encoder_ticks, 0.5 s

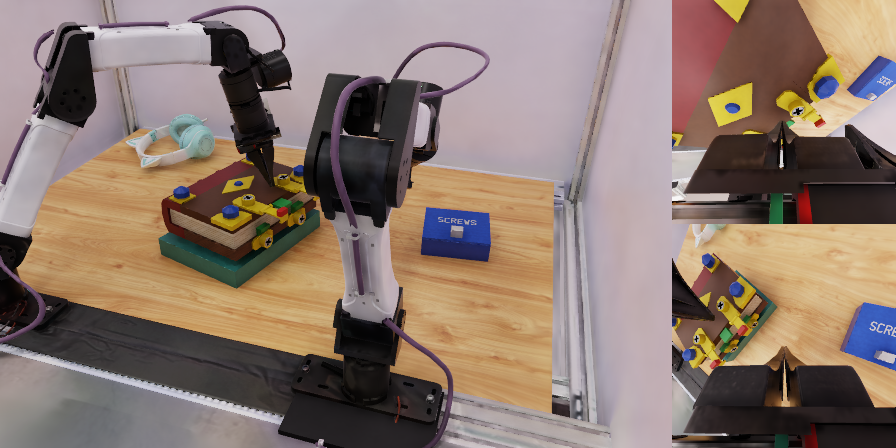R joints 1 72 46 -17 -32 -4, 324 -218 149, 62 53 -57, 44 -84 -30, 0. L joints -42 124 120 -72 3 -70, 311 -38 145, 13 -20 -97, 44 -86 24, 0. Camera -556 -440 623, 81 26 -52, 30 -95 0
2054,2863,2577,1857,1681,1999,0,1568,3459,3411,1227,2083,1253,0

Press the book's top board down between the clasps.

2073,2925,2655,1841,1444,1744,0,1568,3448,3398,1209,2090,1244,0
